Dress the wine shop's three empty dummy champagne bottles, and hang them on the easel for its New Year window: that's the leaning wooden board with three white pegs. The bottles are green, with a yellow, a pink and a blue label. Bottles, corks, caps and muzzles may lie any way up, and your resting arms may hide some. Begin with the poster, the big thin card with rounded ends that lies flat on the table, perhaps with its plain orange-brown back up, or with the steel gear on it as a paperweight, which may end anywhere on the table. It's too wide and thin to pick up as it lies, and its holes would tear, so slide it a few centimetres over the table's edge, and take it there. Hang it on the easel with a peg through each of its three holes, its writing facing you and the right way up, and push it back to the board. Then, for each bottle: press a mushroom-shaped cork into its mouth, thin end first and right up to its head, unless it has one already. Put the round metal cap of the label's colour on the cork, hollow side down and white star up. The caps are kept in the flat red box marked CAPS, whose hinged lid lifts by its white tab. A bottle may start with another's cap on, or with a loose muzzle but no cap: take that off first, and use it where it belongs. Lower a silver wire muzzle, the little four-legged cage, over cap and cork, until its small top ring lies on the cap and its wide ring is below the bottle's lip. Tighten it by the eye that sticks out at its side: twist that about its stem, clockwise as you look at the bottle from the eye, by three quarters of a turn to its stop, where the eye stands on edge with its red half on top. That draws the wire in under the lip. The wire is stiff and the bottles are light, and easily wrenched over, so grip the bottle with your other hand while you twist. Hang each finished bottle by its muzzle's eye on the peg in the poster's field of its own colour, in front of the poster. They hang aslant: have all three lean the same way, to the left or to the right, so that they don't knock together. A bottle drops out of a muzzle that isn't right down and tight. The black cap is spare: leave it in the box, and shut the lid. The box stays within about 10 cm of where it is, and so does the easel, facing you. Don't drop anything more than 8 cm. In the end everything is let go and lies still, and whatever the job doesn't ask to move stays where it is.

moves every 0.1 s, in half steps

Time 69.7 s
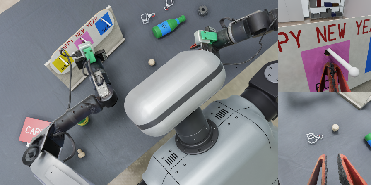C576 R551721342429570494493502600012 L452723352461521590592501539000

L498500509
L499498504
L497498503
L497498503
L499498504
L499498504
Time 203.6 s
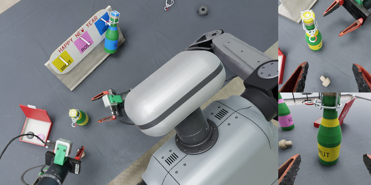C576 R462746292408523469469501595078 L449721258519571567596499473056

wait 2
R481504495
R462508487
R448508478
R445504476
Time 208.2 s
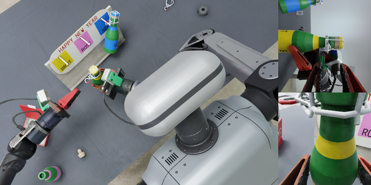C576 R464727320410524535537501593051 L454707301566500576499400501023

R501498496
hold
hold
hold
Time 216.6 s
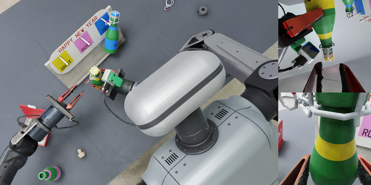C576 R464726319409523535537501593051 L454707304566499575426479564022

R497502500496500502490 L495504483470490470500
R496500502495500503490 L493504477462486461500
R494502501495500503490 L490504474460484457500
R492502501492500504490 L490504471460482457500
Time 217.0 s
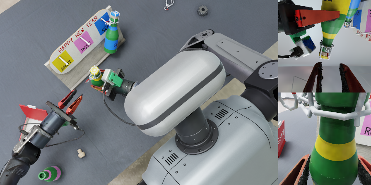C576 R463727319409524534537506593051 L452708300559502581421521557022

R492502501492500504490 L491506470459482459500
R490502500492500504490 L491506470460482457500
R490504500492500504490 L491504470462480458500
R490504500489500504490 L493506471462480458500
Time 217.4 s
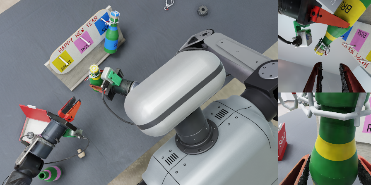C576 R462728319409524534537513592051 L451709295550510586428559535022

R490504497489500504490 L493506471460480457500
R488502498489500504490 L494506469461480456500
R487502497486500504490 L494504469464480458500
R485502496488500506490 L492506468463476457500
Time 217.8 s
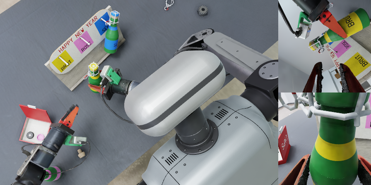C576 R461729319409524533538521590051 L449711290543518589446584509022

R485500496489500504490 L494506467461474456500
R485502496489500504490 L496506463465476448500
R485500496488500506490 L495506465467478445500
R484502497488500506490 L495510465461472450500
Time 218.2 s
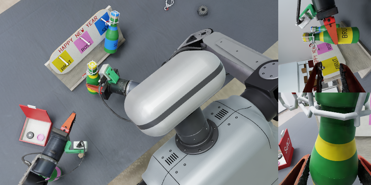C576 R459730319408525532538530588051 L448712284536526590483596479022

R483502496488500506490 L496510463453468459500
R483502496489500504490 L498504467460470460500
R483500496489500504490 L497498472473474463500
R480500496486500504490 L497502472475474464500
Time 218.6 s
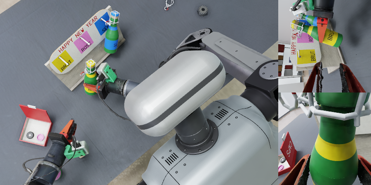C576 R456731320408525531538538584051 L447715278528541587519586453022

R478502498486500504490 L499504473472474464500
R477502500489500504490 L500504472472472464500
R477502500490500502490 L500504472473470463500
R477500500490500502490 L501506470472470462500
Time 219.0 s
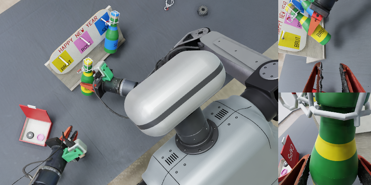C576 R453733320408526529539547580051 L447718271523553582556561444022

R477498500490500502490 L500506469470468460500
R480498499493500502490 L501504470472466462500
R480496499494500501490 L501504470472464462500
R483498499494500501490 L502504468472464462500
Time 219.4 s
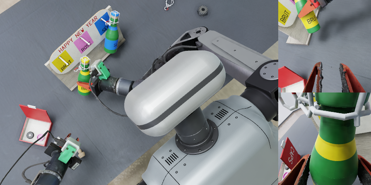C576 R450733321408527529540550577051 L448719265521562576581533451022

R483496499496500502490 L502504468473464463500
R486498499496500502490 L503504471475466467500
R487498497 L504504473477468468500
R490496497 L503502484488482483500
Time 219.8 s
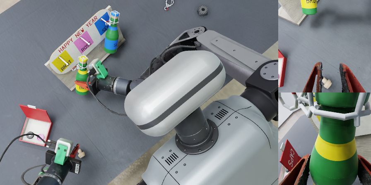C576 R448734322408528529540552576051 L448721259519570568596500472022

R493496497 L501498496497496497500
R495496496 L501498498
R497496495
R495496496
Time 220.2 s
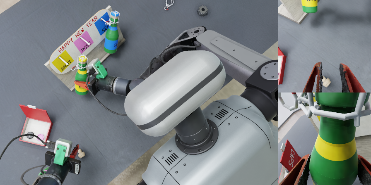C576 R448733322408527529540552576051 L448721259519571568596500473022

R495498496
hold
hold
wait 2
R490502510498498499490
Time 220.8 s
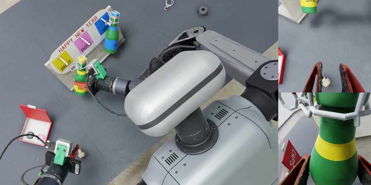C576 R447733321408528528539553575051 L448721258519571568596500473022

R478504518
R480502522
R485500516
R493500505
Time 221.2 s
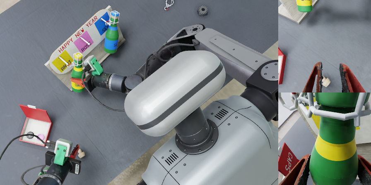C576 R444734325408528528539553575051 L449721258519571568596500473022

hold
hold
hold
R496502502
R493502505
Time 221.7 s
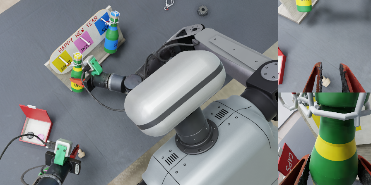C576 R443734325408528528539553575051 L449721258519571568596500473022

R492502506
R492502509
R490502510
R490502510
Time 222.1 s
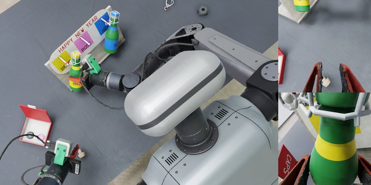C576 R441735326408528528539553575051 L449721258519571568596500473022

R490504510
R488504511
R488506511
R490506510
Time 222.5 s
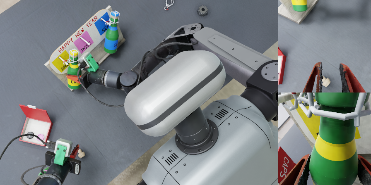C576 R439736328408528528539553575051 L449721258519571568596500473022

R496508502
R501508498
R503506497
R503506497
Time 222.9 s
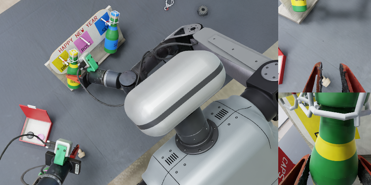C576 R439737329408528528539553576051 L449721258519571568596500473022

R503504497
hold
hold
hold
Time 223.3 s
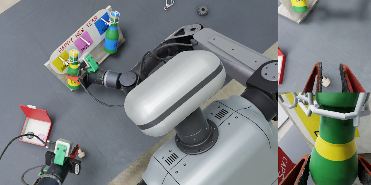C576 R439737329408528528539553576051 L449721258519571568596500473022

hold
hold
R500500500500500500518
R500500500500502500518
R500500500500502500514
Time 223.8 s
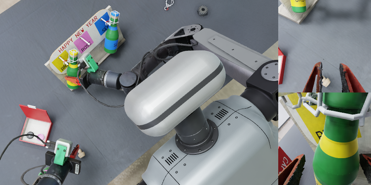C576 R439737328408527528538553576067 L449721258519571568596500473022

hold
R502502504
R502502504
R500502503
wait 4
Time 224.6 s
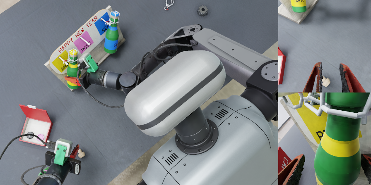C576 R439737328408527528539553576068 L449721258519571568596500473022

R510498498 L488504498503496500540
R519494495 L477508497507494498540
R537488489 L462512493510490498540
R551486488 L452516489510486498523
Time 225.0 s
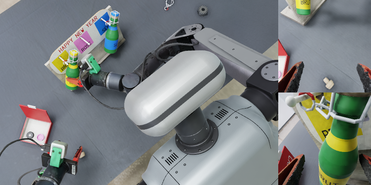C576 R443734326408527528538554575068 L444721258517567573597499477072

R566490492499494504500 L447518486511486499510
R572490494498490509500 L446518484511488499500
R594494512500480516500 L447518480511488499500
R612494521501472524500 L448518481511488496500
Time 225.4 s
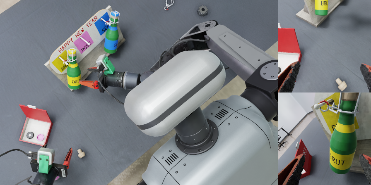C576 R453729322403518518525557578068 L435723257512560579599500484078

R628506542505472519500 L445520473515488497500
R633512549510474510500 L440520469519486495500
R631506548515474504500 L447524454516486493500
R630502546517472501500 L458522450515490494500
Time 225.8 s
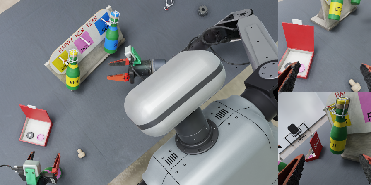C576 R479726326400503492495555583068 L424726251506546589600499494078

R630500546521472494500 L472524446512490492500
R631498548524474489500 L484528443510492490500
R634492547528476481500 L497530441505494491500
R635490550533478475500 L502534440502494491500
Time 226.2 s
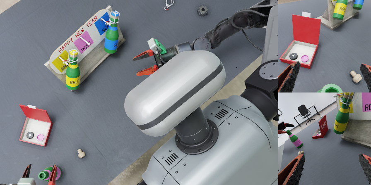C576 R503725330405514471480545587068 L421730241504539592600493498078

R635482550534484471500 L504532441
R636482554537484471500 L502534437
R585486538525496476500 L503522461
R572486538529506477500 L501528464499500504500
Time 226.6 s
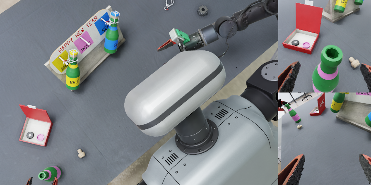C576 R524724336412535467479534592068 L421735231503539592600493500078

R585484523537500473500 L497534459502500507500
R609482527546504465500 L498548458502500504500
R615480542546512465500 L499548466503500503500
R597482535541514469500 L505542475505502504500
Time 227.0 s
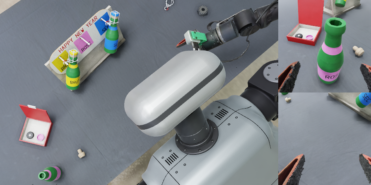C576 R542722339423561481486513598068 L420742224501537593600498499078

R584482530534516474500 L508534481505502504500
R547486518521510486500 L508520491
R520492511509506495500 L505510497
R506498505
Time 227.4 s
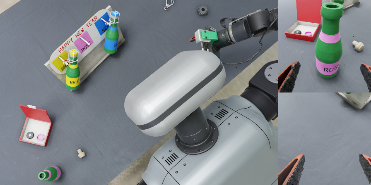C576 R551720342428569493493502600068 L421745222502535594600499499078

hold
hold
hold
hold
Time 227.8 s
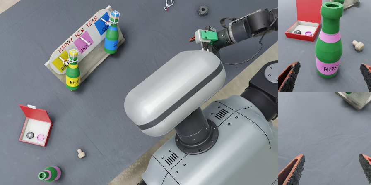C576 R551720342428569493493502600068 L421745222502535594600499499078

hold
hold
L500508518
L500516538
L500518551
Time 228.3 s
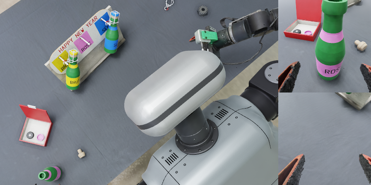C576 R551720342428570493493502600068 L421748226501536593600499499078

L503516554
L503512547
L503510541
L502506530
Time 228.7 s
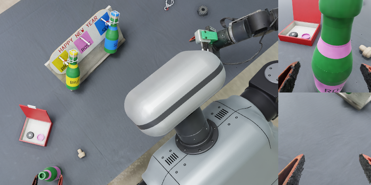C576 R551720342428570493493502600068 L421750234501535594600499499078

L502504523
L501502514
L501500508
L500500503500500500460
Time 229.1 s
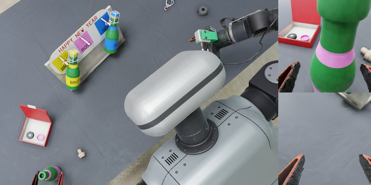C576 R551720342428570493493502600068 L421751235502535594600499499071

L500500503500500500460
L500500503500500500460
L502500501500500500460
L502498501500500500460
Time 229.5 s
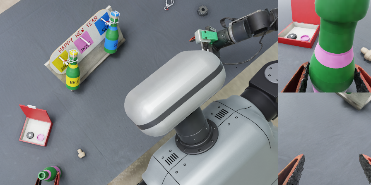C576 R551720342428570493493502600068 L421751236501535594600499499052

L502500501500500500460
L500494500
L500488500
L500476500
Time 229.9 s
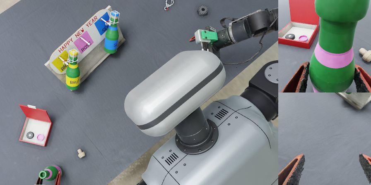C576 R551720342428570493493502600068 L422750236502535594600499498052

L496468499
L494460498
L495454496
L495468496
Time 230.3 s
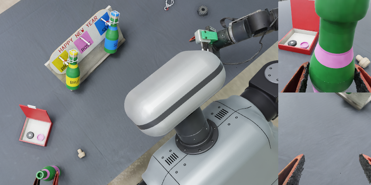C576 R551720342428570493493502600068 L422743236502535594600499498052

L495486496
L498496499
L500496500
L500496500
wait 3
L515490525507498501490
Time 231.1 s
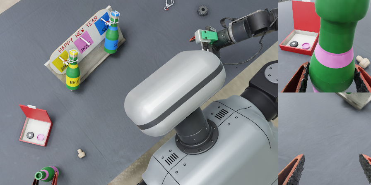C576 R551720342428570493493502600068 L422742236501535594600500499052

L534482551513498500490
L557478575515498497490
L569480590517498495490
L575482595516498493490
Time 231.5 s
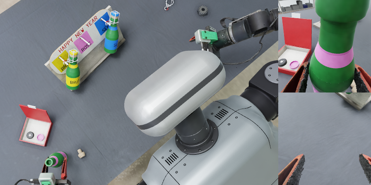C576 R551720342428570493493502600068 L431738251498526597600501501052

L574484596513500493490
L577486596512502492490
L578486597512504492490
L581490597509504492490
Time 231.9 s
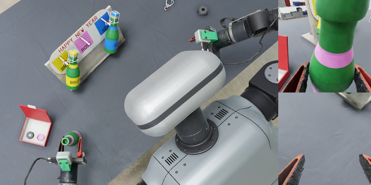C576 R551720342428570493493502600068 L444736269498520598600499502052

L583490598508506494490
L585492598506508492490
L584494599503508493490
L583498598501508493490
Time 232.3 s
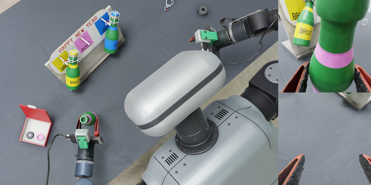C576 R551720342428570493493502600068 L457736284502519598600498499052

L584498597499508494490
L585508595491510498490
L585516595486512499490
L572518579484510500490
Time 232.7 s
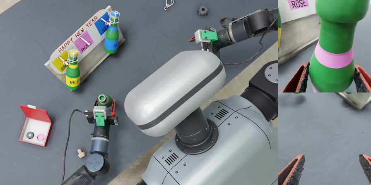C576 R551720342428570493493502600068 L473741303507529595600498493052

L558524565483508505490
L534516538490506502490
L515500517
L503498503
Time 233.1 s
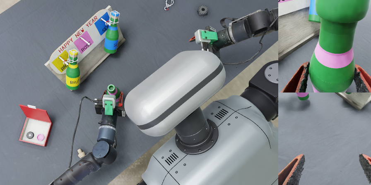C576 R551720342428570493493502600068 L478743310509535593600499491052

hold
hold
L504514501
L503526500
L500532500
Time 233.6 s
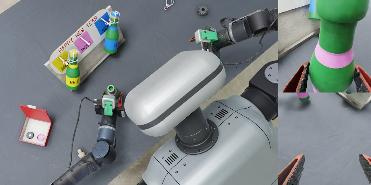C576 R551720342428570493493502600068 L477746310509535593600499490052

L503530500
L504522501
L504514501
L504510501
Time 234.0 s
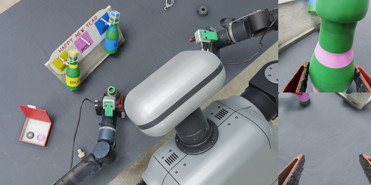C576 R551720342428570493493502600068 L477750309509535593600499490052

L504510501
L504506501
L504502501
L504502501500500500528
